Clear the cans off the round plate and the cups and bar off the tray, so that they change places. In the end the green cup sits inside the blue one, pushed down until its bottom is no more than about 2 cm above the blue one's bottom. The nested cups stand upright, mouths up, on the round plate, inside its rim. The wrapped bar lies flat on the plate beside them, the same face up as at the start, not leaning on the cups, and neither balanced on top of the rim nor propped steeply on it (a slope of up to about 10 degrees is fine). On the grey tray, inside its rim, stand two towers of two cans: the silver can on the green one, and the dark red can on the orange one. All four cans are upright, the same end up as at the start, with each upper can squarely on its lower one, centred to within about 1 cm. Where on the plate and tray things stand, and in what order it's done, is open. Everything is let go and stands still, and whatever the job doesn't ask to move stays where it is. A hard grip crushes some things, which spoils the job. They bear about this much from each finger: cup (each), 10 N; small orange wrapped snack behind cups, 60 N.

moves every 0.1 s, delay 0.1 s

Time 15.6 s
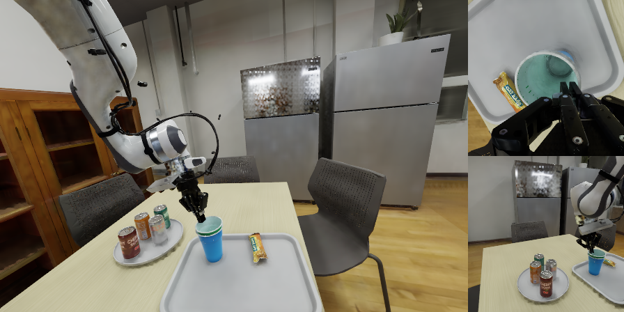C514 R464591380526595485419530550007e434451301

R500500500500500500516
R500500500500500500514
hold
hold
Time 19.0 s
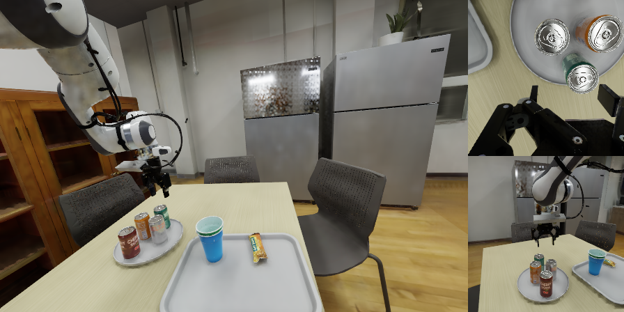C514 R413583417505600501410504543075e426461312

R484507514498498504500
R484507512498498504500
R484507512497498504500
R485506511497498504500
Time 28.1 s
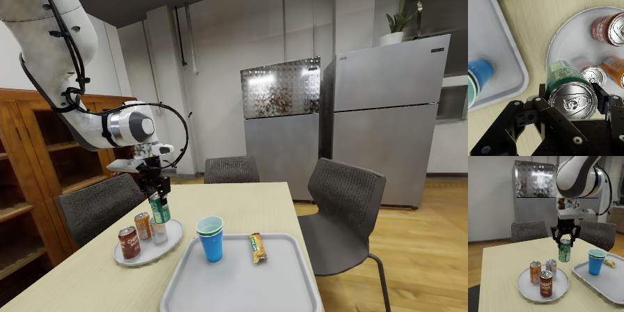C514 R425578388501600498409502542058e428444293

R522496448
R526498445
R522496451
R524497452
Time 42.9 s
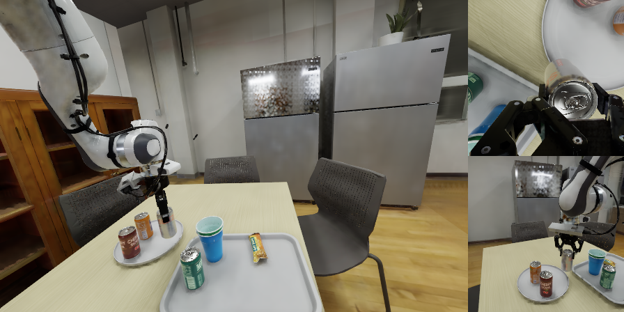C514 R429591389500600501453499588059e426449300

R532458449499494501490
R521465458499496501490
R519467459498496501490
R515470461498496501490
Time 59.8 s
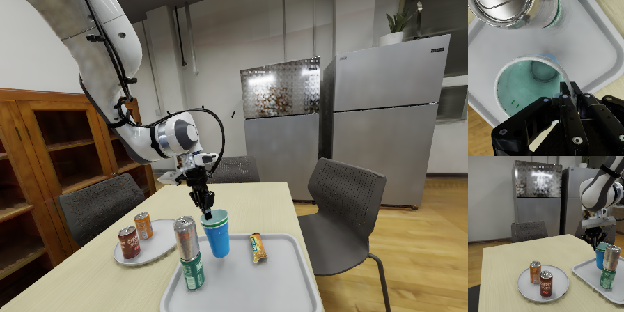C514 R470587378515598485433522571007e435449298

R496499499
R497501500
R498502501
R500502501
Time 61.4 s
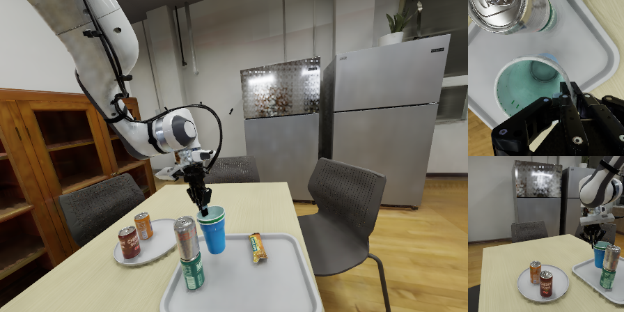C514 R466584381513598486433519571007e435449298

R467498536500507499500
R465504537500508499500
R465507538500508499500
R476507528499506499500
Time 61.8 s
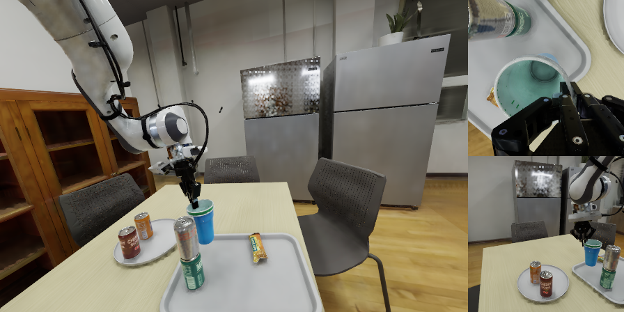C514 R456582390511599487436517575007e432450301

R475506527499506499500
R472505526500507499500
R465505529500508499500
R473504523500506499500
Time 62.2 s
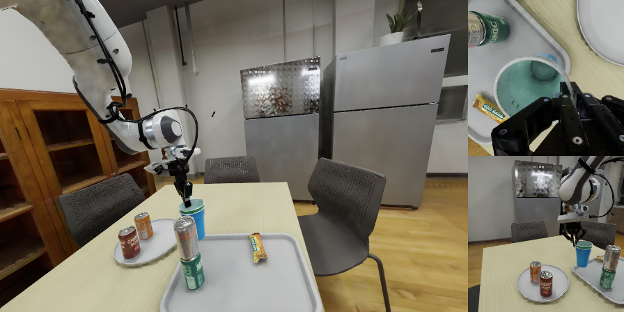C514 R445584397509599487439516578007e430454305

R469504522500506499500
R467505521500507499500
R461505521500508499500
R470504517500507498500
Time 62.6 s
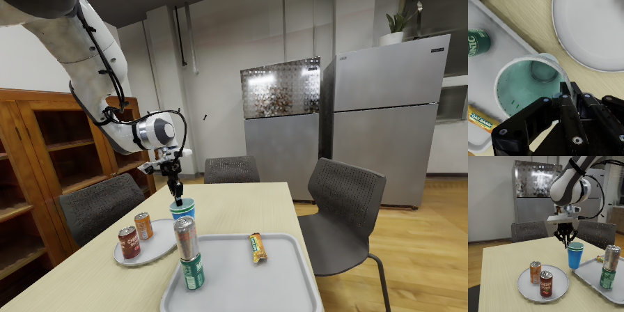C514 R435585402508599488443515581007e427457308

R468504516500506498500
R465505515500507498500
R459505515500508499500
R468504512500506499500
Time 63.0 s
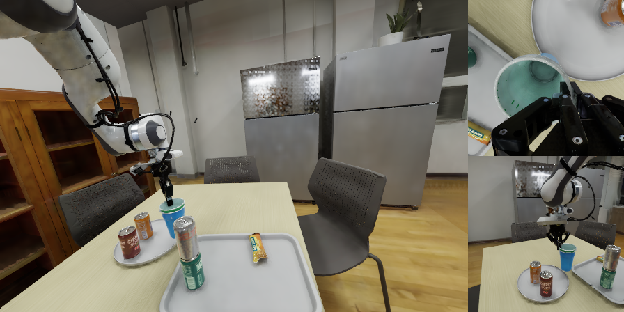C514 R426586405507599488446514583007e424459310

R469507511500506499500
R472510509500506498500
R473511509500506498500
R476510508500505498500
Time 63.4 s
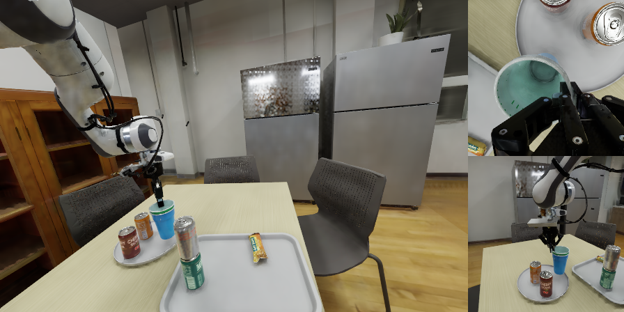C514 R415588407506599488449513585007e421461312

R484513508500504498500
R491515507500504498500
R497516507500503499500
R499514507501503499500
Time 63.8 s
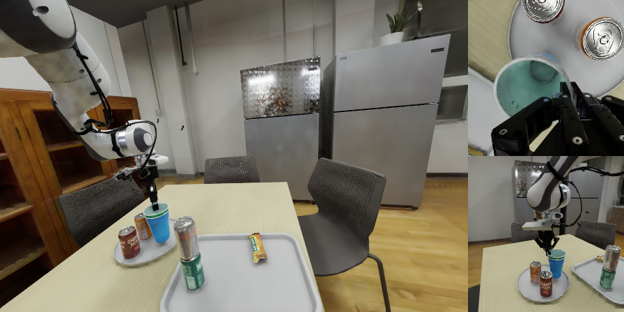C514 R411591407506599487451514586007e419463314

R499513508501502499500
R500512509502502498500
R500512510502502498500
R500512510502502498500
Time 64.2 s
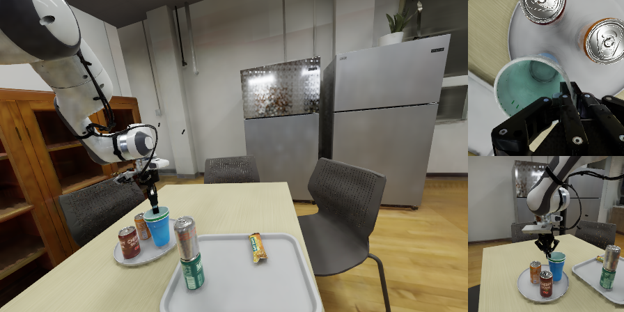C514 R411594407506599486451515586007e419465315

R500510510502502498500
R500508510503502498500
R500505510503502498500
R500504509503502498500
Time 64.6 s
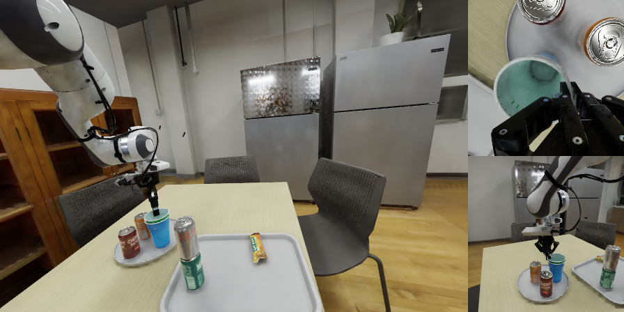C514 R411597407506599486451515586007e419466316

R500503509503502498500
R500503509503502498500
R501503507502502498500
R501502505
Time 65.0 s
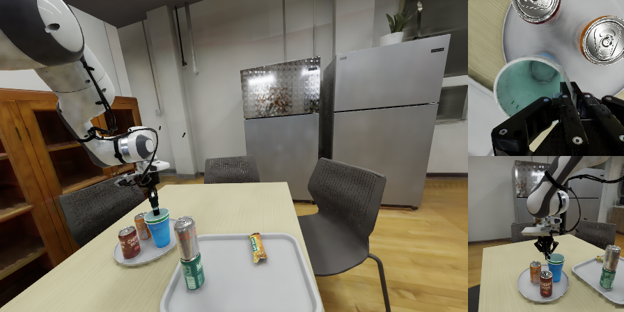C514 R411597408506599487452514587007e419466316

R501502503
R502502502
R502502501
R502501500
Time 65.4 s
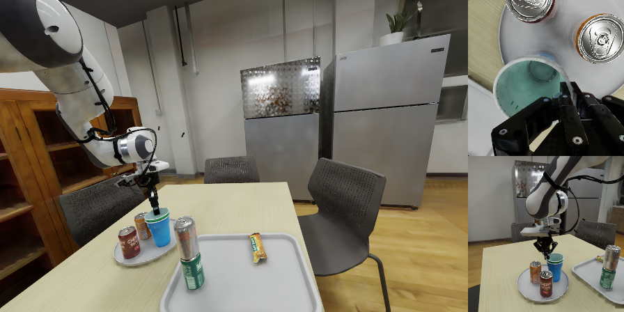C514 R410597409507599488453514587007e418467317

R502501500
R502501499
R502501499
R502501499
R502501499
R501501499
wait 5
R500501499500500500516
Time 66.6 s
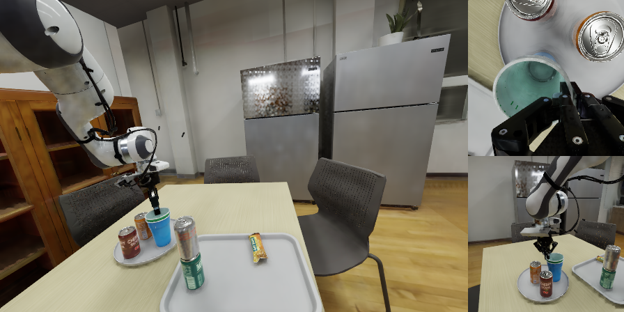C514 R411597409507599488453514587007e418467317

R500501499500500500516
R500501499500500500514
R499498500
R498494501
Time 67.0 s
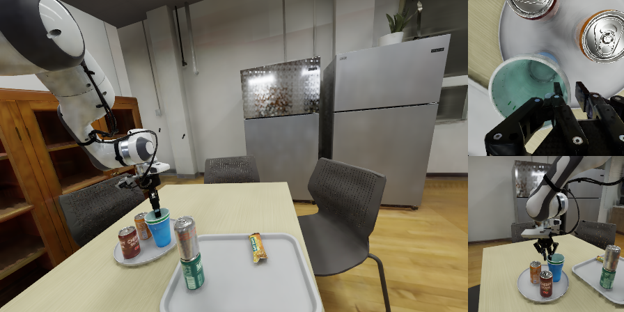C514 R411599409508599488453514587024e418468317

R498493501
R499493501
R499493500
R499494499
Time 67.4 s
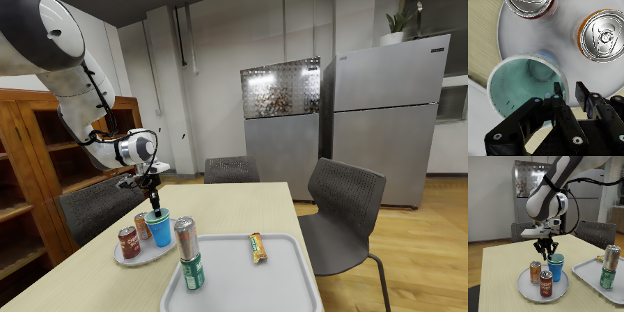C514 R411598409508599489453514587024e418468317

R499496498
R499498497
R498489497
R497479498
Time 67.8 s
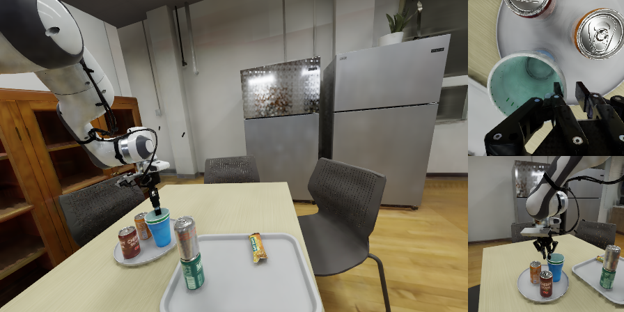C514 R411597410508599489453513587024e418467317

R495469498499496501540
R493463497498493501540
R493471496499485501540
R494482495499479501539
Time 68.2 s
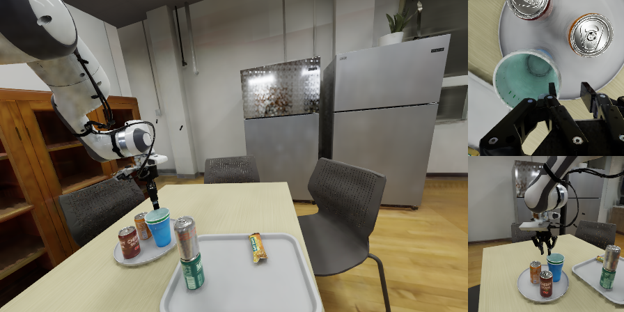C514 R410589411507599491450512586041e418464315

R496493494499474501530
R496500492498472501520
R496503493499471502511
R495503495500471502500
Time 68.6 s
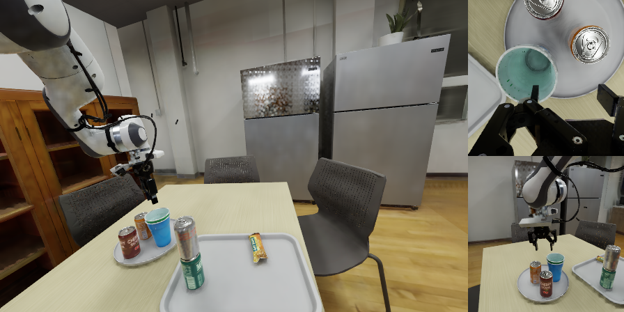C514 R407586411509599492432512572075e418462313

R494502497501471503500
R493502497501471503500
R492502497501471503500
R492503497501471503500
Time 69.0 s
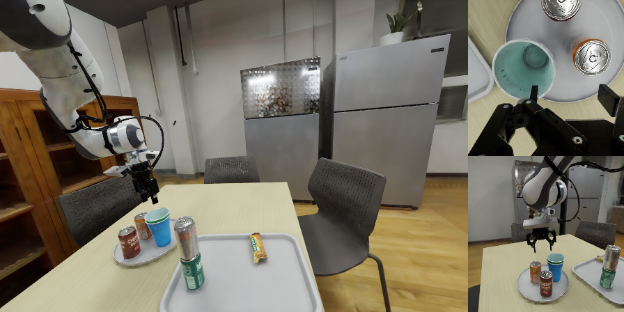C514 R405586411509599494415511552075e418461312

R492503497501471503500
R493504498501471503500
R493504498501471503500
R494503498501471503500
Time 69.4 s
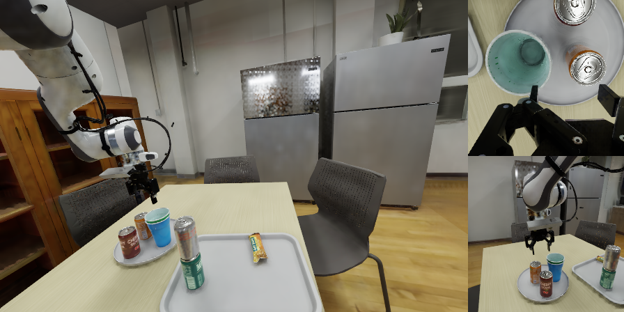C514 R402587410508600497404509527075e419461312

R494503498501471503500
R493503498501471503500
R493503498501471503500
R493504498501471503500
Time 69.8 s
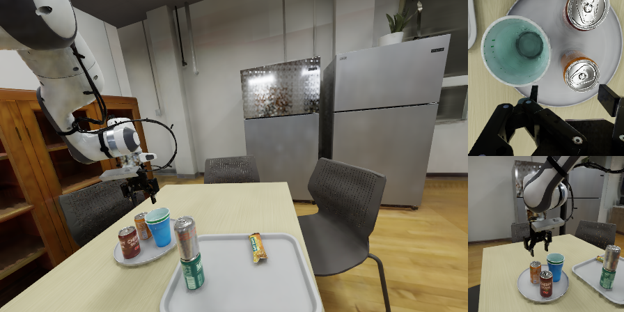C514 R399588410506600499400506497075e421461312

R493504498500471503500
R493505499500471503500
R493505500500471503500
R492506501500471503500
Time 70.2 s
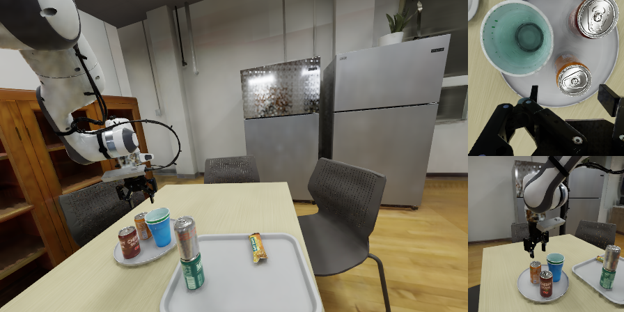C514 R397588410504600500404504474075e422461312

R492507501500471503500
R491509501500471503500
R492510502500473503500
R493510502500475503500
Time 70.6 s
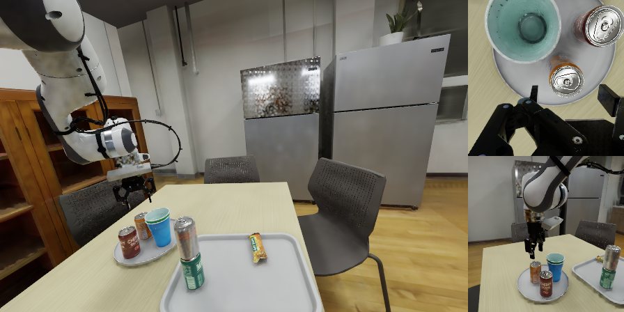C514 R394588409503600500416502446075e424461312

R494509503500480503500
R495509504500485503500
R497508504500490503500
R498507505500493502500
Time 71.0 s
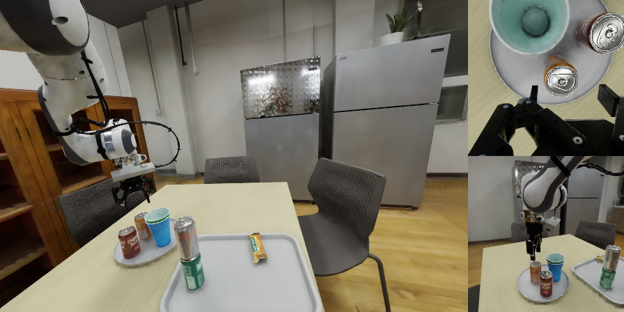C514 R393588408502600499425501434075e425461313

R499507505501495502500
R499506505501496502500
R499506505501497502500
R499506505
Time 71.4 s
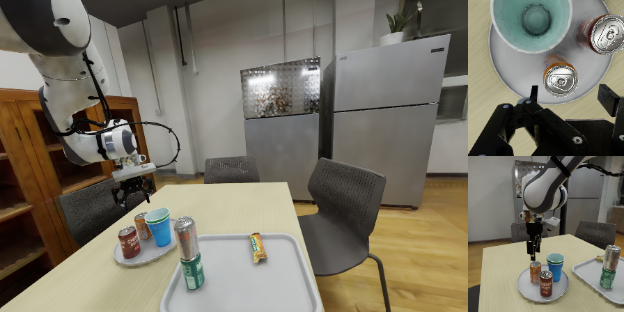C514 R393589409501600499427500432075e426462313

R499505504
R499503504
R499500503
R499499502
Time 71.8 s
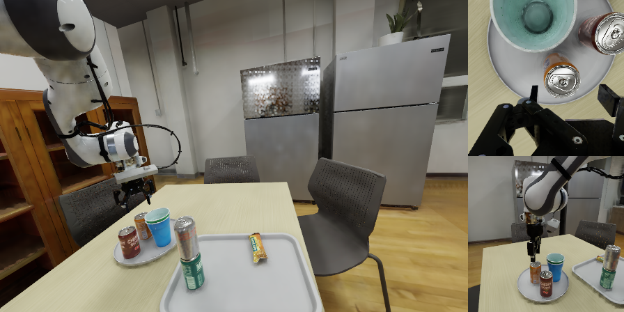C514 R393590409500600500427500431075e426463314

R499498501
hold
hold
hold
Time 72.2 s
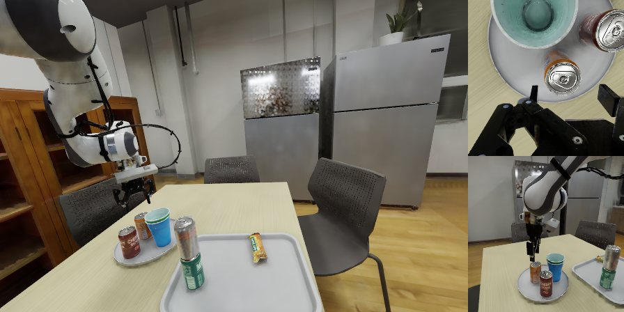C514 R392590410500600500428500431075e426463314

hold
R502510500
R503520501
R503528501
R503532503
R502530504
R501524504
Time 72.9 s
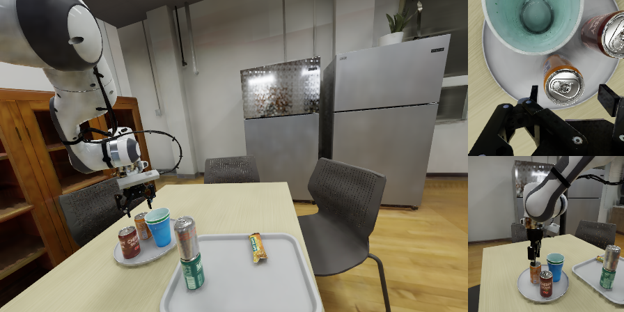C514 R393598409499600499428499431075e427467316

R501519505
R500514505
R500511504
R500510504
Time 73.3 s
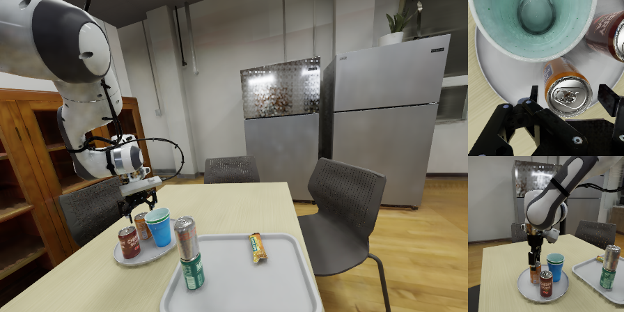C514 R393603409498600499428498430075e427470319

R501509504
R501509503
R501509502
R501507502
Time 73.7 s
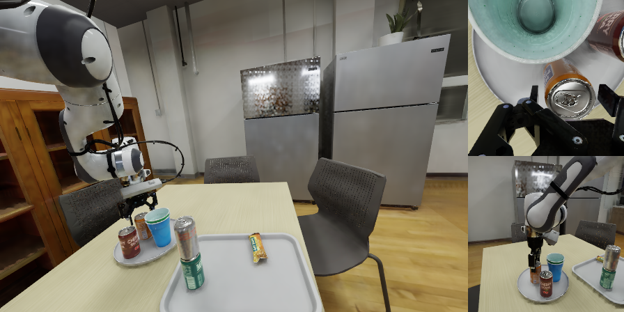C514 R393605409498600499428498430075e427471319

R501504502501502498500
R501502503501502498500
R501501503501502498500
R502501503501502498460
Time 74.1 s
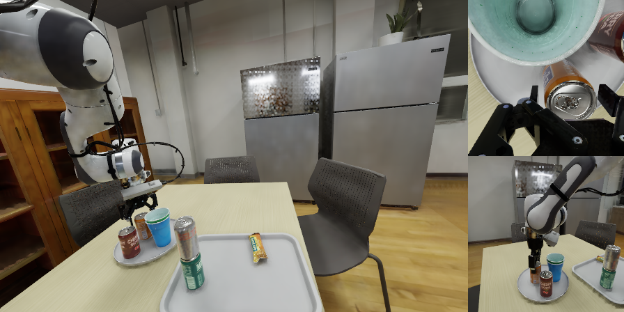C514 R393606409498600499429498430075e427472320

R502502502501502498460
R501502502501502498460
R500501501501501499460
R500501501500501499460
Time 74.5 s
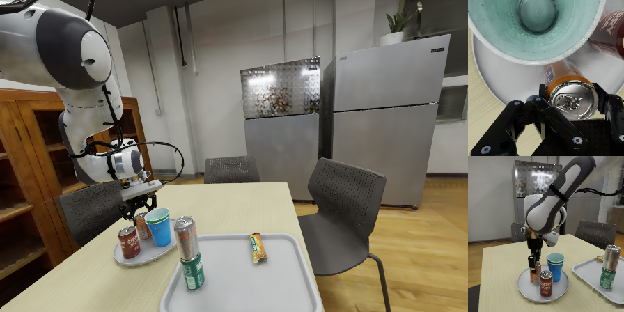C514 R393606410500600499428499431058e426472320

R501501500500500499460
R501501500500500500460
hold
hold
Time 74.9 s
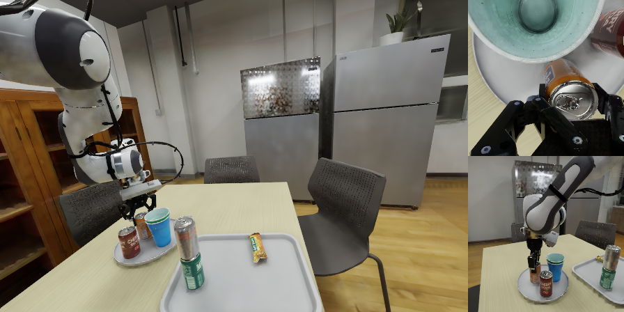C514 R393606410500600500428500431058e426471319

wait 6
R501489500
R501478500
R501456499
R500434499
R499414496
R498426491
R497423487497499500490
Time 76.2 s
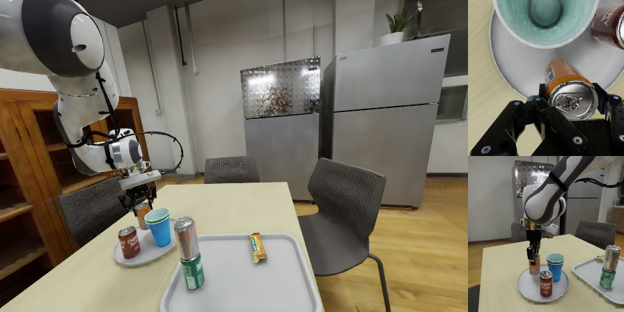C514 R394594413501600502427502432058e426467316

R499423483497498501490
R500417481496498501490
R509423477496502501490
R517432474497506501490
